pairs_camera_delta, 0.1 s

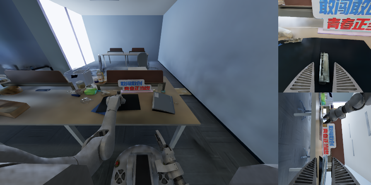R 137 318 596, -26 -53 81, 0 -84 -54, 42. L -206 97 934, -8 10 99, 99 -6 9, 53. Base. Camera 636, 0 -84 -55

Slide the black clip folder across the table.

R: position x=+0 y=+0 z=+0 rotation rx=+0.0 ry=-0.1 rz=+0.1 grip=+1 | L: position x=-1 y=+3 z=+5 rotation rx=+0.1 ry=+0.1 rz=+0.2 grip=-4 | base forward=+0 left=+0 turn_left=+0.0
